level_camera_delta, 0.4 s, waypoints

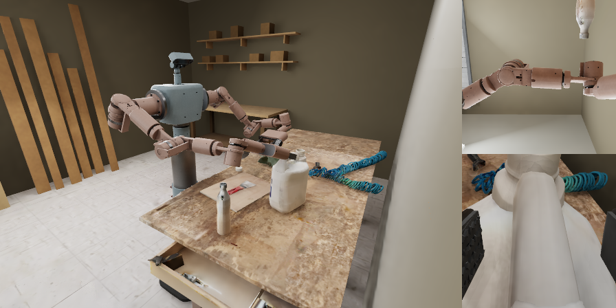R 270 386 1031, 77 37 52, 60 -14 -78, 58. L 187 432 1331, -62 17 -77, 78 -1 -63, 82. Camera 662, 0 34 94, 100 0 0

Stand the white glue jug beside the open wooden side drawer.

R513511511500500500498 L500500500500500500501
